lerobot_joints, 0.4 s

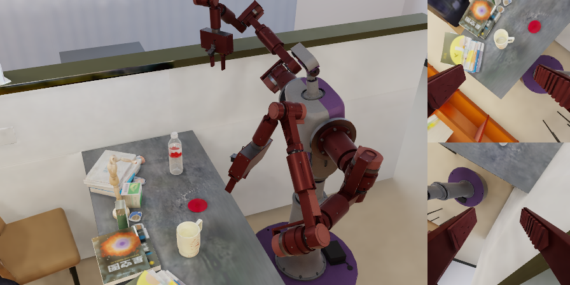R joints 59 27 -2 -98 125 125 14, 321 -464 454, -5 5 -100, 55 -83 -7, 59. L joints -23 53 -40 -112 -101 116 -33, 441 310 406, 32 -15 -93, -69 -72 -12, 92. Base. Camera 764 1389 1327, -18 -80 -56, -97 22 0
{"right_j1.pos": 58.7, "right_j2.pos": 27.0, "right_j3.pos": -2.2, "right_j4.pos": -98.0, "right_j5.pos": 125.5, "right_j6.pos": 124.9, "right_j7.pos": 13.8, "right_grip.pos": 64, "left_j1.pos": -23.3, "left_j2.pos": 53.0, "left_j3.pos": -39.7, "left_j4.pos": -111.7, "left_j5.pos": -101.1, "left_j6.pos": 116.3, "left_j7.pos": -33.1, "left_grip.pos": 100, "forward.pos": 0.0, "left.pos": 0.0, "turn_left.pos": 0.0}

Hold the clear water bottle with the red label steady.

{"right_j1.pos": 52.9, "right_j2.pos": 36.6, "right_j3.pos": -9.3, "right_j4.pos": -87.0, "right_j5.pos": 133.0, "right_j6.pos": 122.7, "right_j7.pos": 28.8, "right_grip.pos": 64, "left_j1.pos": -16.5, "left_j2.pos": 60.2, "left_j3.pos": -36.2, "left_j4.pos": -112.0, "left_j5.pos": -94.5, "left_j6.pos": 104.9, "left_j7.pos": -33.5, "left_grip.pos": 100, "forward.pos": 0.1, "left.pos": 0.0, "turn_left.pos": -0.1}
